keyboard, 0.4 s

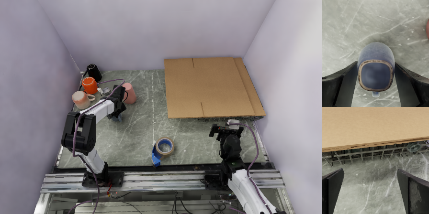R 329 843 432, 16 14 98, 99 -5 -16, 92. L -274 899 555, -39 79 47, 78 2 63, 62. Camera 956, 0 83 55, 100 0 0

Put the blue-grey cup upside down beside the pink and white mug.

L> a45 r37 w6 q4 x41
